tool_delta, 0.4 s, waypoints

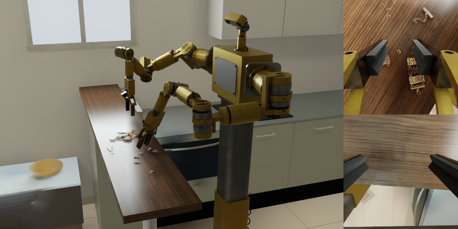R -257 791 2174, -2 100 -2, -39 1 92, 91. L -149 801 1749, -35 89 30, 64 0 76, 39. Camera 835, 0 34 94, 100 0 0

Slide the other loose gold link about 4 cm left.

R500500500500500500500 L491467498506488489499
